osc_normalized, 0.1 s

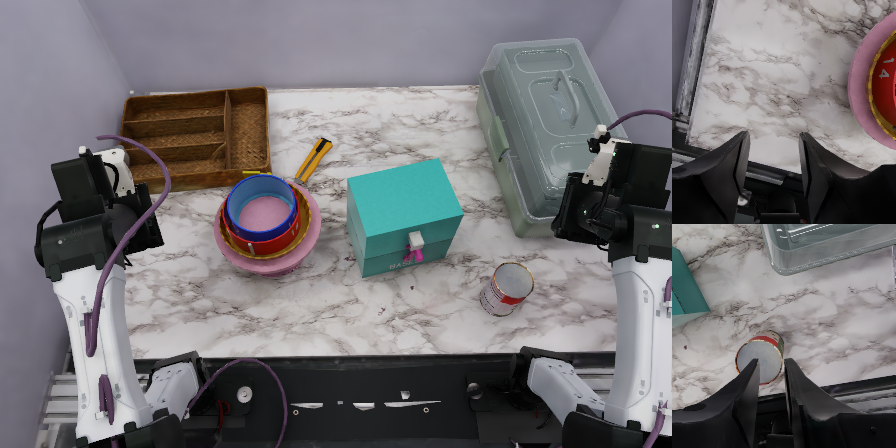R 224 -338 260, 64 -8 -76, -16 -99 -4, 19. L 218 369 253, 62 18 -77, 27 -96 0, 39. Camera -156 38 956, 48 0 -88, -1 -100 -1

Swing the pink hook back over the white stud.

[-0.001, -0.002, 0.004, 0.000, 0.000, 0.000, 0.53, 0.000, 0.000, 0.000, 0.000, 0.000, 0.000, 0.04]
